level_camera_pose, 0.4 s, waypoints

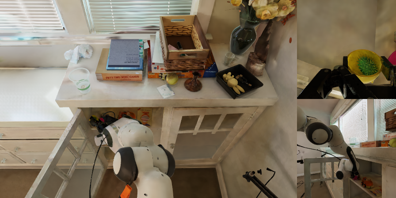R -348 1054 647, -63 24 74, 54 82 20, 57. Camera 1143, 0 79 61, 100 0 0
R413763412437524574554582520057

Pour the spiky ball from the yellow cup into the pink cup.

R412764412437524573554582519016
